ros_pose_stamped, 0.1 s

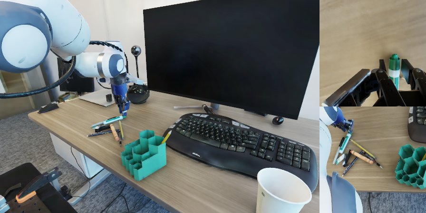R 741 330 33, 9 9 -99, -23 -97 -11, 31. Camera 258 -332 388, 70 60 -38, 64 -77 -4
pose: {position: {x: 0.7411, y: 0.3301, z: 0.0331}, orientation: {x: -0.991, y: 0.118, z: -0.038, w: 0.050}}
gripper: {position: 0.0311}

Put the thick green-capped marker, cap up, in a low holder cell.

pose: {position: {x: 0.7364, y: 0.3265, z: 0.0329}, orientation: {x: -0.991, y: 0.119, z: -0.039, w: 0.047}}
gripper: {position: 0.0303}
